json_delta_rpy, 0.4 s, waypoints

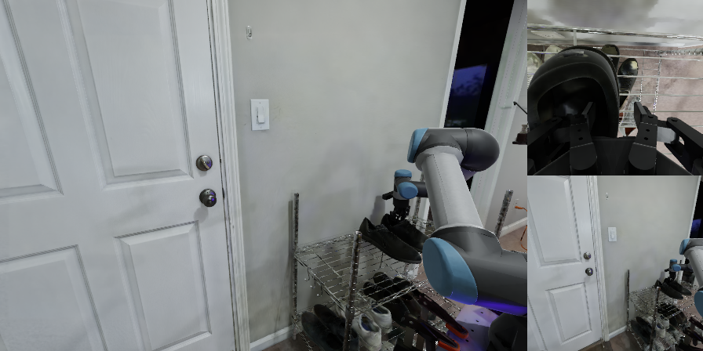R 525 -605 -68, -2 -10 -100, -18 -98 10, 47. Camera 45 625 524, 80 -54 -26, -57 -82 -3

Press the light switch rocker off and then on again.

{"arm": {"position": {"x": -0.8, "y": 13.1, "z": 77.8}, "rotation": {"roll": -0.2, "pitch": 0.2, "yaw": 0.0}}}
